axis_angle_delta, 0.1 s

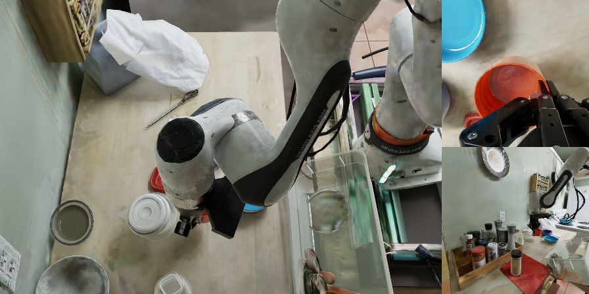R 431 199 86, -2 -8 -100, 36 93 -8, 3. Camera 375 600 1012, 1 -53 -85, -100 -1 0

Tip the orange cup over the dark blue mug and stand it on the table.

position: -0.9 -0.4 0.8; rotation: 0.56 0.58 0.59 0.9; gripper: 0.0
